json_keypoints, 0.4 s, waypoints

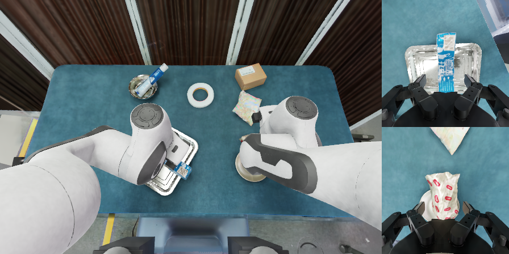R 399 -257 86, 0 -1 -100, 13 -99 1, 85. L 370 86 104, -1 0 -100, -83 55 0, 85. Camera 179 -8 831, 38 0 -92, 0 -100 -1
{"right": {"points": [399.4, -256.1, 206.2, 392.4, -204.9, 85.8, 406.3, -308.9, 86.5]}, "left": {"points": [370.5, 86.5, 223.8, 325.9, 115.1, 104.1, 413.4, 57.1, 103.6]}}

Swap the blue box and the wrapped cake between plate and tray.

{"right": {"points": [400.3, -254.5, 156.2, 393.4, -203.1, 35.9, 407.3, -307.2, 36.5]}, "left": {"points": [367.2, 87.8, 174.6, 327.8, 112.7, 54.8, 405.7, 63.7, 54.4]}}
